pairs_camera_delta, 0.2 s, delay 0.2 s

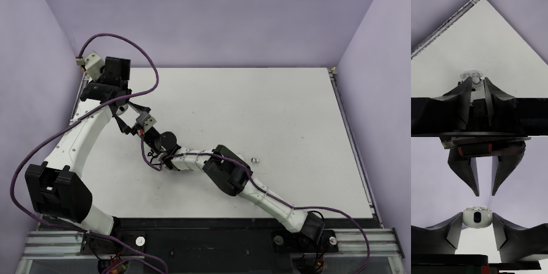R -283 -97 931, -65 -71 -26, 67 -70 25, 54. L -294 -140 895, -47 -28 84, 72 -68 17, 23. Camera 949, -1 -52 -86

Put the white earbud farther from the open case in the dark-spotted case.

R: position x=+2 y=-3 z=-1 rotation rx=+0.1 ry=-0.3 rz=+0.1 grip=-41 | L: position x=-8 y=+0 z=+1 rotation rx=-5.4 ry=+3.8 rz=-2.1 grip=-1
